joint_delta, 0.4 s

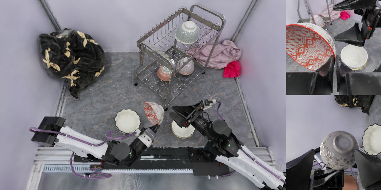R joints 51 11 16 -2 7 88, 141 -106 268, 71 70 8, 8 3 -100, 77. L joints -104 70 32 46 -62 14, 75 -29 255, 74 -67 7, -66 -74 -9, 3. Camera -170 9 954, 50 3 -87, 1 -100 -3

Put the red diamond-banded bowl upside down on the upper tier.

R500501503500502500501 L461518483651479539497
